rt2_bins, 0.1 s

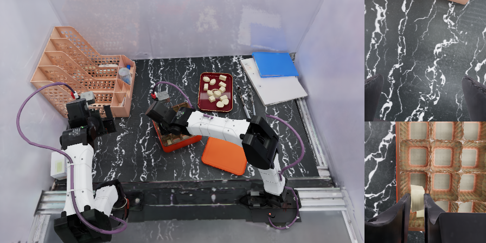R 275 115 114, 60 28 -75, 38 -92 -5, 15. L 241 365 177, 68 17 -71, 24 -97 0, 92. Camera -195 21 954, 51 2 -86, -1 -100 -3

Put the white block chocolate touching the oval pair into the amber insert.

0 128 128 128 128 129 128 233 128 128 128 128 128 128 0
